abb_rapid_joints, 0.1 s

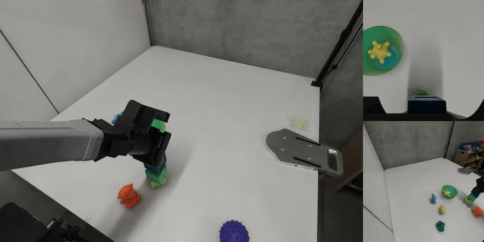R joints -9 117 75 -11 -6 -8, 467 -62 163, 60 1 -80, 2 -100 1, 48. Camera 224 -302 668, 61 33 -72, 45 -89 -3
MoveAbsJ [-8.8,116.9,74.7,-11.3,-5.8,-8.1], vmax, fine, tool0;
g_MoveTo 48.5;

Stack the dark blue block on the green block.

MoveAbsJ [-8.8,117.5,73.1,-9.1,-5.9,-7.8], vmax, fine, tool0;
g_MoveTo 37.7;
